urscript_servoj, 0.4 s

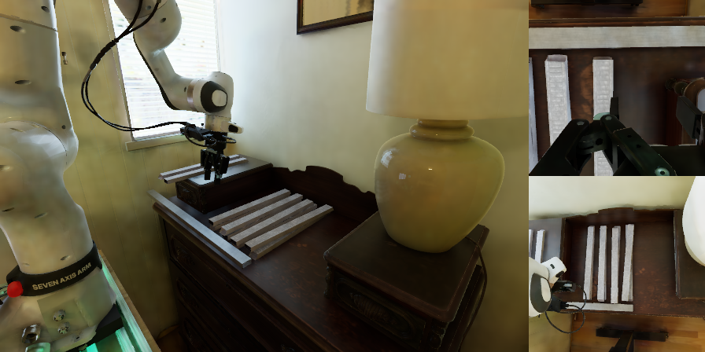R joints -23 9 43 -132 -3 128 23, 440 170 141, -20 0 -98, 0 100 0, 59. Camera 5 -563 463, 64 69 -35, 73 -68 -1
servoj([-0.4050, 0.1542, 0.7448, -2.3060, -0.0539, 2.2400, 0.3947])
rq_move(86)

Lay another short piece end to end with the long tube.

servoj([-0.5005, 0.2230, 0.6018, -2.4039, -0.1798, 2.4206, 0.2645])
rq_move(88)
